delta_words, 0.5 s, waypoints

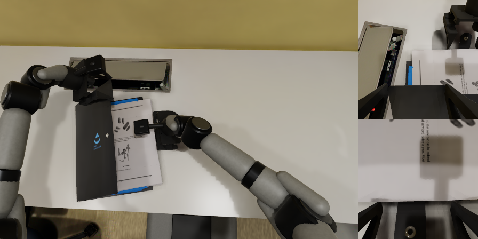R -105 777 186, -48 88 -7, -15 0 99, 79. L -237 630 295, 63 77 9, 14 0 -99, 66. Camera 801, -4 95 30, 100 5 0

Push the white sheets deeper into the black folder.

R left 43 down 5 near 10 tipnear 1 tipleft 4 open 1 L right 0 tipaway 0 close 11
